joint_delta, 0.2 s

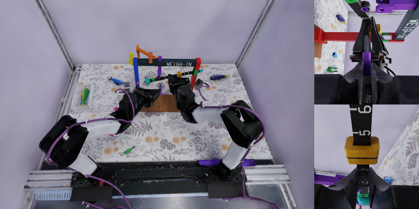R joints 37 99 48 51 36 75, 438 -67 226, 100 2 0, 1 -26 -97, 16. L joints -39 85 38 42 -7 -87, 341 6 228, 84 -54 -8, 4 -9 100, 12. Camera -199 42 899, 57 -4 -82, -3 -100 2

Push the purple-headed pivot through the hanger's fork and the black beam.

R500500500500500500484 L503527518556474470488
